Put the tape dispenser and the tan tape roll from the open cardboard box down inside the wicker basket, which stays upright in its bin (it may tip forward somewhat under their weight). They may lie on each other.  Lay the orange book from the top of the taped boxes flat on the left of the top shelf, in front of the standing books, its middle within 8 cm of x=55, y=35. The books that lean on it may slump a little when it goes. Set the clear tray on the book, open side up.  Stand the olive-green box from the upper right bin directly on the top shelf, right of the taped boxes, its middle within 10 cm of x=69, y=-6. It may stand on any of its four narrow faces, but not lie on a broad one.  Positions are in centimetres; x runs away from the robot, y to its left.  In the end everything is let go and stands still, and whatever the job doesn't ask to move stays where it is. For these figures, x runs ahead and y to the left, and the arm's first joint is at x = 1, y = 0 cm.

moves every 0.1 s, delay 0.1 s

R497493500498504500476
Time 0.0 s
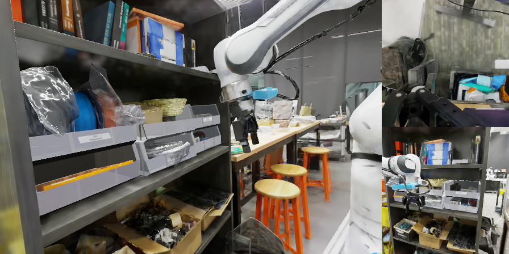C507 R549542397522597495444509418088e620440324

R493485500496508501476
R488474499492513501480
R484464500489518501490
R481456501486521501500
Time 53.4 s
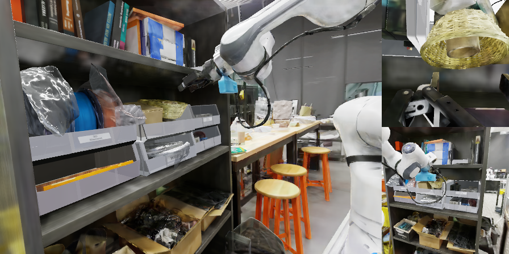C507 R495486438422541546449501414076e631440348

R535489476503499499478
R531486478508499497488
R528483480512499496500
R524480483517500494500
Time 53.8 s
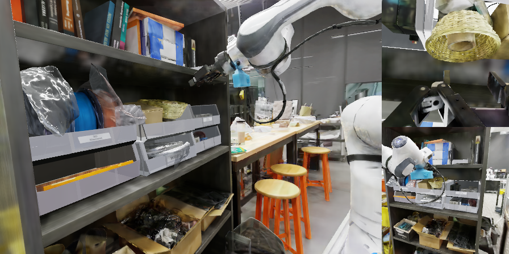C507 R505481432422539549450507414052e639445335

R521478485521500493500
R517476489523500492500
R514473492523500491500
R509469495523500490500
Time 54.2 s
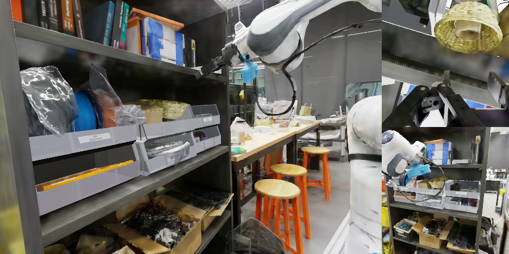C507 R510474428424533556451528417052e642449323

R505466498523500489500
R501464500523501488500
R498460502523501487500
R495457504523501487500
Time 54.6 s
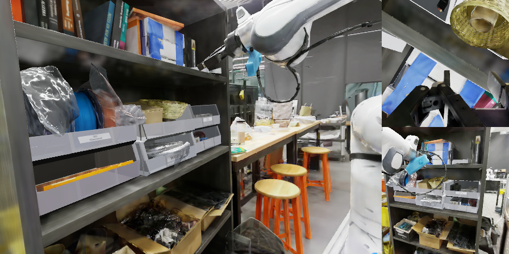C507 R512465426427527563456552427052e639451313

R494456505522501486500
R493456505521500486500
R493457505521500486500
R493457505521501485500
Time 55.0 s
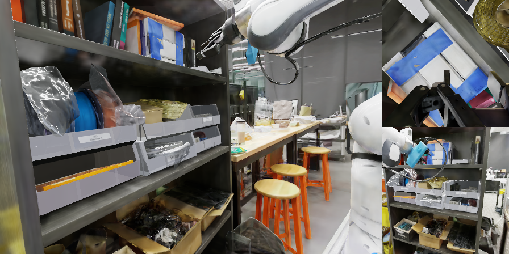C507 R511453425430520569464573442052e634452307

R493458506521501485500
R491457508520502485500
R489457511520502486500
R482455518520503486500
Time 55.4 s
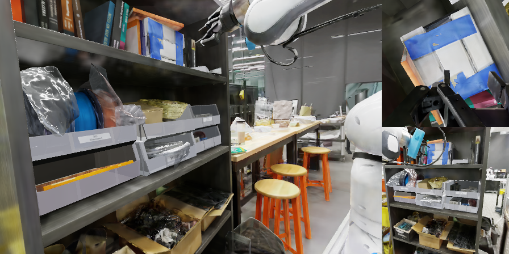C507 R510441425433514573476589461052e628452303

R475454525520504487500
R467453534520506488500
R461453540520507490500
R461457542518506492500
